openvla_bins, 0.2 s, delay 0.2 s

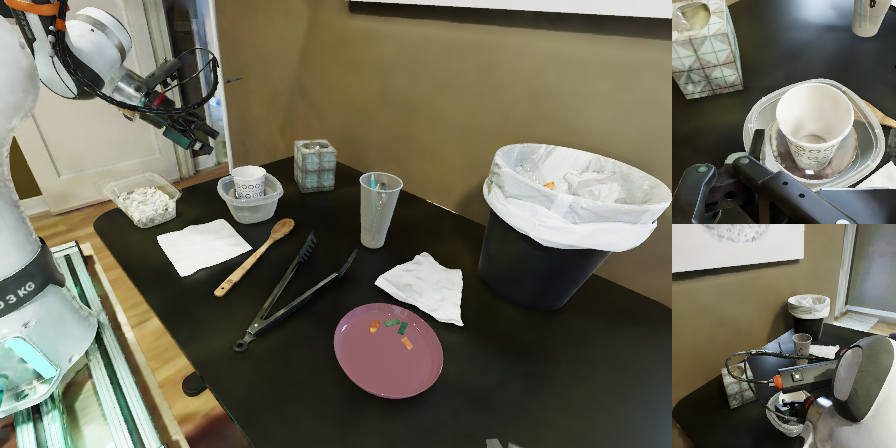R -294 -195 816, 77 44 46, 13 60 -79, 89. Camera 501, 6 -84 -55

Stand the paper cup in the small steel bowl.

128 128 128 128 128 128 255
